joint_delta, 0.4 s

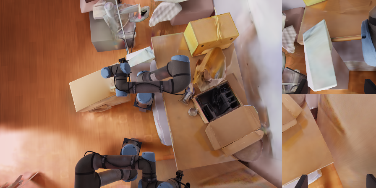R joints -74 -55 -111 -79 84 14, 372 -286 1218, 47 1 -88, 1 -100 0, 88. L joints 107 -56 -125 -120 67 179, -179 417 1054, 36 51 -79, 47 -82 -32, 88. Camera 36 -20 2498, -5 17 -98, 97 26 0

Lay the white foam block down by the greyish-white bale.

L557425423585419568500
